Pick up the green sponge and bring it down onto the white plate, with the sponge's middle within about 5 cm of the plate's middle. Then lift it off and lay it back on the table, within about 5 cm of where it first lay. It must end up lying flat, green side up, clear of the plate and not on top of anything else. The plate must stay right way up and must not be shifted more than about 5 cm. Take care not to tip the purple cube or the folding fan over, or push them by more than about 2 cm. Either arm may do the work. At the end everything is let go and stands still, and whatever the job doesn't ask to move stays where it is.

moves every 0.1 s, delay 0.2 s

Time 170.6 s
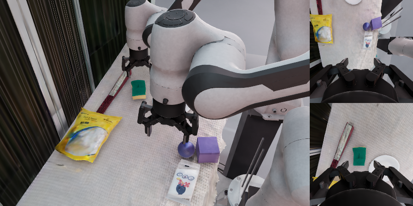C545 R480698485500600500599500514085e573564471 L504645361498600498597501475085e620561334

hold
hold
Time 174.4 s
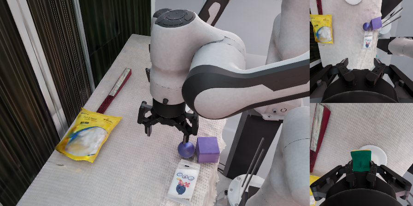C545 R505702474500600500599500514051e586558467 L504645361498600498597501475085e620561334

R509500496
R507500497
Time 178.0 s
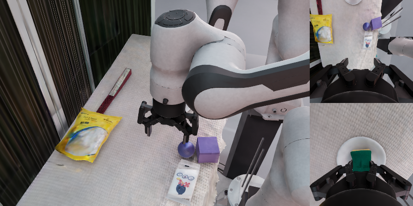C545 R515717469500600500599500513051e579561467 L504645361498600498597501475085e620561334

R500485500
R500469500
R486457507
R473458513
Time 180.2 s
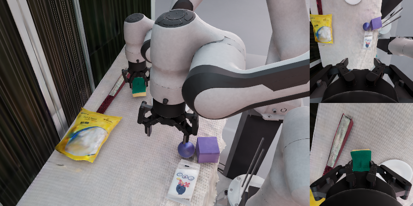C545 R478713485500600500599500513051e563572473 L504645361498600498597501475085e620561334

R499504499
R500505499
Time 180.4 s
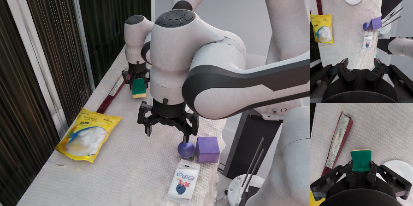C545 R478715485500600500599500513051e562573473 L504645361498600498597501475085e620561334

R500503499
hold
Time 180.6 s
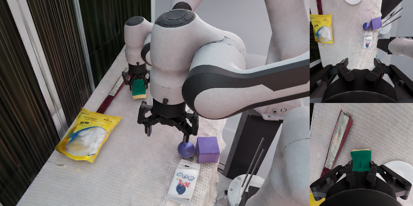C545 R478716485500600500599500513051e561573473 L504645361498600498597501475085e620561334

hold
hold
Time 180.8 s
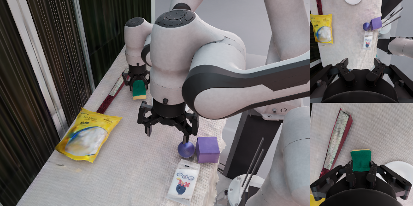C545 R478717485500600500599500513051e561574473 L504645361498600498597501475085e620561334

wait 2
R500498499500500500534
R500497499500500500534
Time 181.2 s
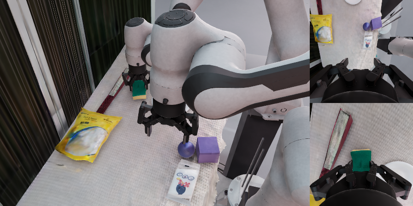C545 R478717485500600500599500513051e561574473 L504645361498600498597501475085e620561334

R500496500500500500534
R501495500500500500525
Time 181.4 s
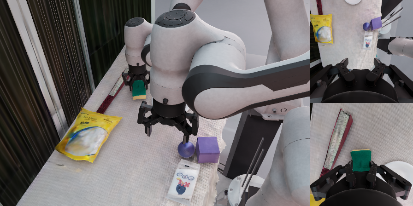C545 R478716485500600500599500514055e561574473 L504645361498600498597501475085e620561334

R501479500500500500516
R501463500500500500506
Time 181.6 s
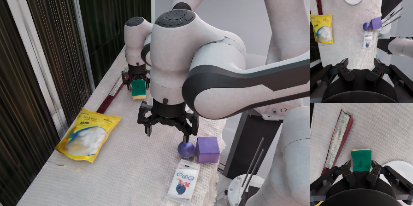C545 R477716485500600500599500514074e562573473 L504645361498600498597501475085e620561334

R502445500
R503441500
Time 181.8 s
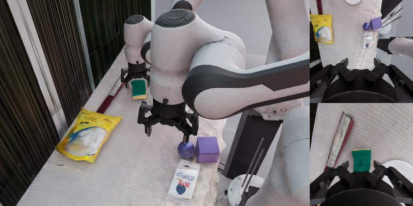C545 R477711485500600500599500514085e564571473 L504645361498600498597501475085e620561334

R503466500
R502491499
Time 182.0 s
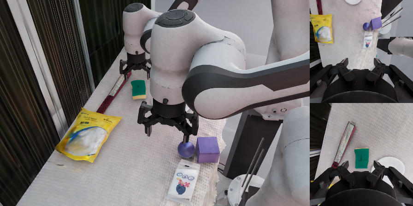C545 R477699485499600500599501513085e571566472 L504645361498600498597501475085e620561334

R500509499
R499505500
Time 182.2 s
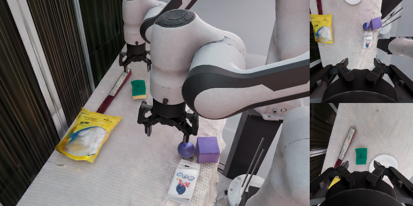C545 R478692485500600500599500513085e575563471 L504645361498600498597501475085e620561334

R499498500
R500498500
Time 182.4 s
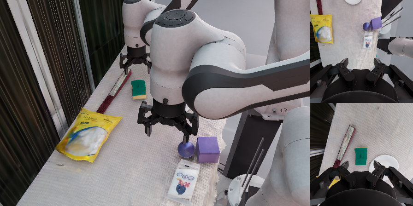C545 R478694485500600500599500513085e574564471 L504645361498600498597501475085e620561334

hold
hold
